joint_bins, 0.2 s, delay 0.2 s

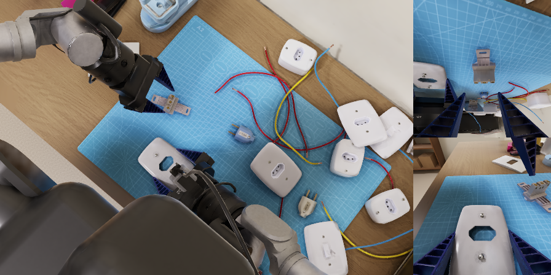R joints -47 -31 93 -88 10 -3 -43, 197 139 10, 0 89 -45, 100 0 0, 84. L joints -14 75 -37 -104 101 42 -25, 306 232 68, 16 -52 -84, 96 30 0, 54. Camera 152 -17 1127, 14 11 -98, 64 -77 0

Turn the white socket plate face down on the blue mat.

128 128 128 128 128 128 128 169 133 133 126 112 121 129 129 104
